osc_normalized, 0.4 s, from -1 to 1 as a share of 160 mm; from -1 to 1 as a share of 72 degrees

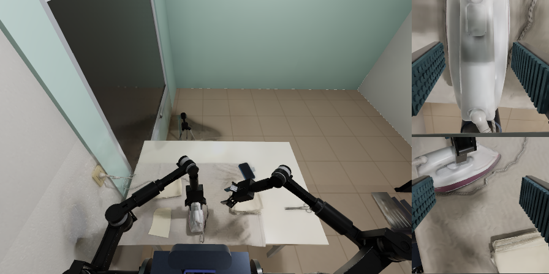R 413 -116 276, 19 55 -81, 95 -31 1, 68. L 413 47 119, -11 -1 -99, 10 -99 0, 56. Camera -60 -15 1257, 68 1 -73, 1 -100 0

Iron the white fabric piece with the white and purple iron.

[0.000, 0.000, 0.000, 0.000, 0.000, 0.000, -0.64, 0.004, 0.001, -0.079, 0.000, 0.001, 0.002, 0.65]
